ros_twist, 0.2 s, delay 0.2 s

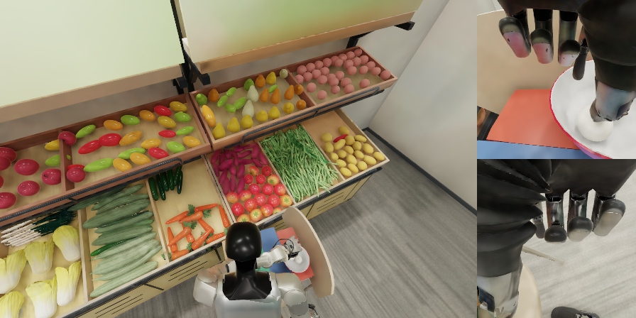R -48 -278 147, 27 54 -80, -2 83 56, 72, tips -17 -65 142, -16 -158 135, 5 -90 99, 16 -92 90, 31 -99 81. L 165 -225 373, -1 1 -100, 52 -86 -2, 42, tips -17 80 138, -17 135 134, -3 95 93, 11 100 86, 25 101 78. Camera -73 7 1411, 63 1 -78, -3 -100 -3

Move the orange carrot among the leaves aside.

right_twist: {linear: {x: 0.000, y: 0.000, z: 0.000}, angular: {x: 0.00, y: 0.00, z: 0.00}}
right_gripper: {position: 0.072}
right_thumb: {thumb_x: 0.000, thumb_y: 0.000, thumb_z: 0.000}
right_index: {index_x: 0.000, index_y: 0.000, index_z: 0.000}
right_middle: {middle_x: 0.000, middle_y: 0.000, middle_z: 0.000}
right_ring: {ring_x: 0.000, ring_y: 0.000, ring_z: 0.000}
right_little: {little_x: 0.000, little_y: 0.000, little_z: 0.000}
left_twist: {linear: {x: 0.125, y: 0.243, z: -0.034}, angular: {x: -0.05, y: 0.03, z: 0.73}}
left_gripper: {position: 0.047}
left_thumb: {thumb_x: 0.000, thumb_y: 0.000, thumb_z: 0.000}
left_index: {index_x: 0.000, index_y: 0.000, index_z: 0.000}
left_middle: {middle_x: 0.000, middle_y: 0.000, middle_z: 0.000}
left_ring: {ring_x: 0.000, ring_y: 0.000, ring_z: 0.000}
left_little: {little_x: 0.000, little_y: 0.000, little_z: 0.000}
